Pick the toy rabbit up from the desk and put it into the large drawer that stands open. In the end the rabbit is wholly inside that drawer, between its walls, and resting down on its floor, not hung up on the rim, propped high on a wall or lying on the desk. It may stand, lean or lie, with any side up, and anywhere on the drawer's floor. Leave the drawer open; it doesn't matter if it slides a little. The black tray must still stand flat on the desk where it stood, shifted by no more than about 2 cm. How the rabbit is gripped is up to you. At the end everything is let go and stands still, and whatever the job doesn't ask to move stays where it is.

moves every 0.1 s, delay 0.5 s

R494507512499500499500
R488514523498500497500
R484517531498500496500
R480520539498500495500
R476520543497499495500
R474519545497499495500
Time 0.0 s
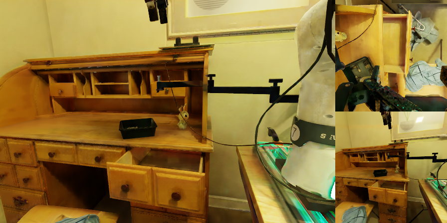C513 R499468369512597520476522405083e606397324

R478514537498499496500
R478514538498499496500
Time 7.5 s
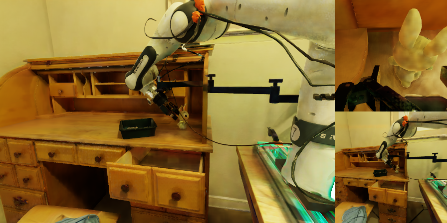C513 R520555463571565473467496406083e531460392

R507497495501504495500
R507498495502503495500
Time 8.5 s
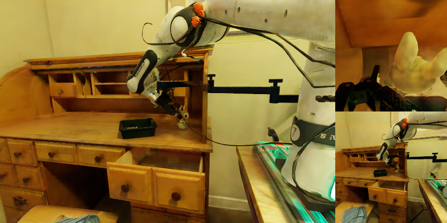C513 R526553459575557467463496407083e531462392

hold
hold
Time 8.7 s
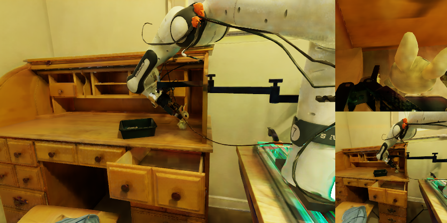C513 R526553459575557467463496407083e531462392

hold
hold
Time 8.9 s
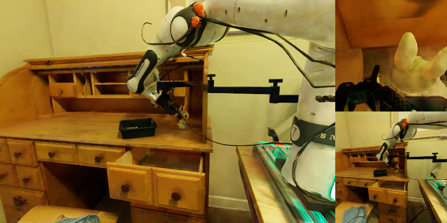C513 R526553459575557467462497408083e531462392

hold
hold
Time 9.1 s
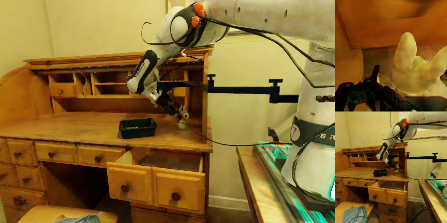C513 R526553459575557467461498408083e531462392

hold
R501500499500500500460
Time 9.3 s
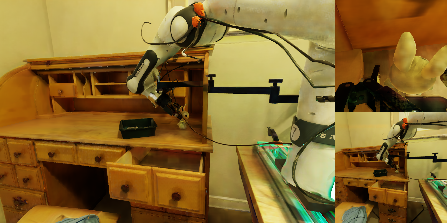C513 R526553459576557467461499408083e531462392

R501500499500500500460
R500500500500500500460
R500500500500500500460
R500500500500500500460
R500500500500500500460
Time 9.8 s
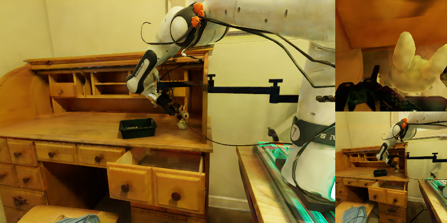C513 R526553459576557467461499408082e531462392

R500500500500500500460
R500500500500500500460
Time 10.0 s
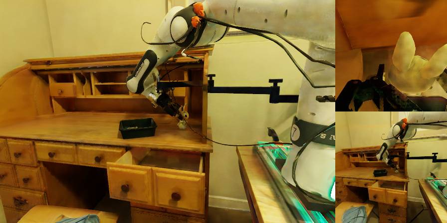C513 R526553459576557467461499408066e531462392

hold
hold
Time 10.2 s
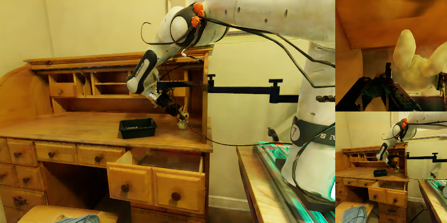C513 R526553459576556467461499408053e531462392

hold
hold
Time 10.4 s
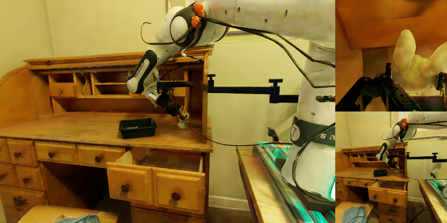C513 R526553459576556467461499408053e531462392

R491495506502499503490
R482489512505499505490
R470482517509499508490
R461475518513499509490
R467478513510500508490
R467478508511501508490
R469481506511503508490
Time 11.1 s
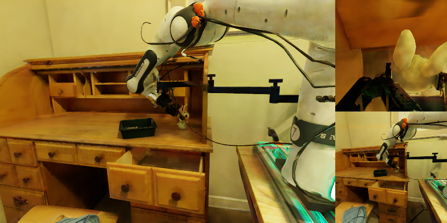C513 R525553459575557468461499408052e531462392

R471484504510503508490
R480488501507503506490
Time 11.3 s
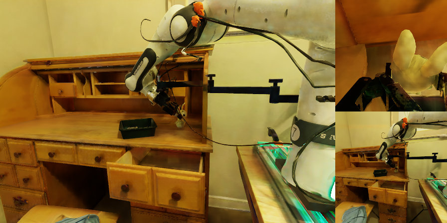C513 R522551462574561471462502407052e530461392

R483489498506503505490
R485491497506503505490
